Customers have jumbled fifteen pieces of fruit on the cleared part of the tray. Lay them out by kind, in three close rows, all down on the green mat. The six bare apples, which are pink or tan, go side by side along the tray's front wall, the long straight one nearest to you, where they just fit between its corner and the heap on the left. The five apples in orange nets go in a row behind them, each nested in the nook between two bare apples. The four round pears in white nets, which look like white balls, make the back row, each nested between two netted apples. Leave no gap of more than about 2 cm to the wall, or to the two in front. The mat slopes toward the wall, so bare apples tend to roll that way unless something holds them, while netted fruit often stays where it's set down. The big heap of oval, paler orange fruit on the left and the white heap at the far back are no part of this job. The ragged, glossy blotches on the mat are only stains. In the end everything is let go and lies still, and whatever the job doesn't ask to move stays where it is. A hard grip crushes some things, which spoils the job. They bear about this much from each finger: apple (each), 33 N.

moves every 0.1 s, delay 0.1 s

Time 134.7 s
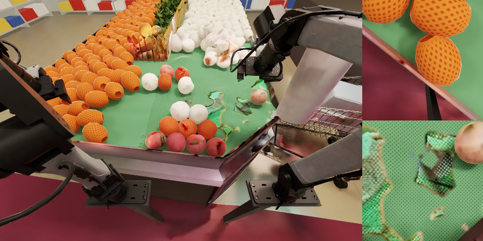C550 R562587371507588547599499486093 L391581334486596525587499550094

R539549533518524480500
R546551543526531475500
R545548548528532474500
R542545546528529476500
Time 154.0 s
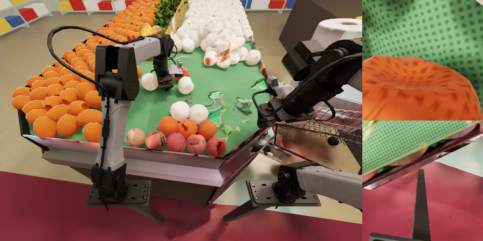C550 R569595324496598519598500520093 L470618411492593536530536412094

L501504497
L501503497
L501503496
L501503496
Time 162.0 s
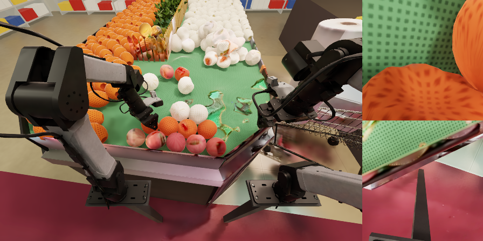C550 R569595324496598519598500520093 L459627349526596493568477431091

L498503498
L498502499
L498502499
L498502499
L498502499
L498502499
L498502499
L498502499
L499502499
L499502499
L499502499
L497494500500500500500
L495486501501500500500
L493468503
L490449505502500500500
L501430523506497498500
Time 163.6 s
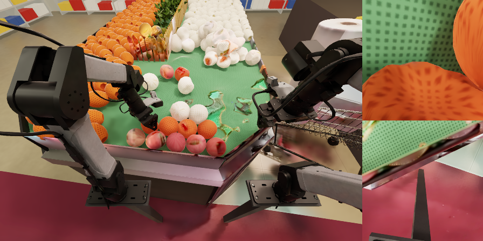C550 R569595324496598519598500520093 L458626349524597491567477430091

L514419539510494496500
L534423553513492494500
L548437555511489493500
L560459555508488492500
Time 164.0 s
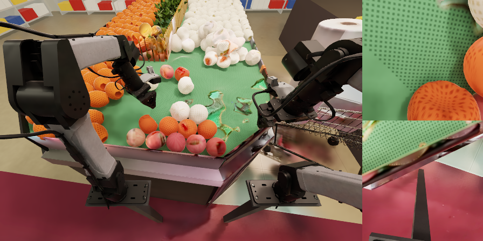C550 R569595324496598519598500520093 L460605366524597508570489429091

L562470557508485492500
L561475562509484492500
L561476568512484491500
L555482563511486492500
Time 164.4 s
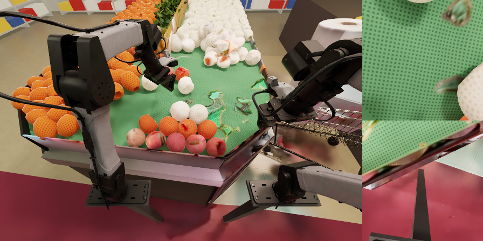C550 R569595324496598519598500520093 L478600385525595517575492434091

L549488555510488492500
L536491539507490493500
L526492526506492493500
L517487515505495494500
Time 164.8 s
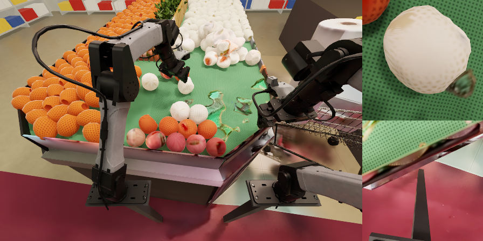C550 R569595324496598519598500520093 L491603400525594525580495440091

L513482511505496493500
L513479510506497493500
L513479509506498493500
L513479509506499493500
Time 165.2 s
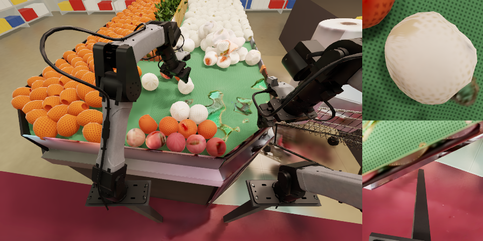C550 R569595324496598519598500520093 L491605401524594525582495442091

L513480508505499493500
L512481507505499494500
L510486504503500495500
L507493500501500497500
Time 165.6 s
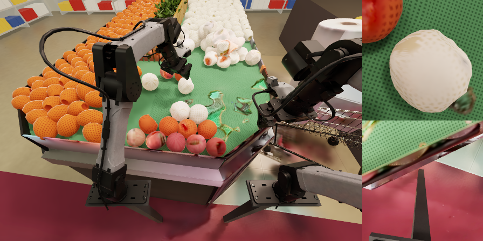C550 R569595324496598519598500520093 L493601404525592530583495444091

L504496499
L503497499
L502497499
L501498499
